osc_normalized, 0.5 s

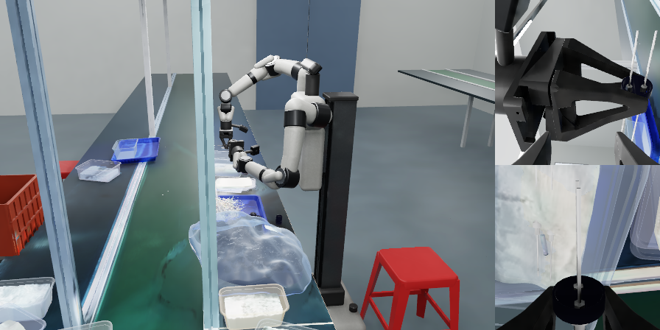R 334 -315 163, 0 5 -100, 8 100 5, 25. L 308 -231 199, 17 -98 10, 3 -10 -99, 35. Camera 449 1797 833, -10 -93 -34, -99 10 0

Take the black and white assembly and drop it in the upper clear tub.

[-0.041, -0.121, -0.369, -0.051, 0.005, -0.108, 0.62, -0.039, 0.225, -0.005, 0.000, 0.000, -0.001, 0.21]
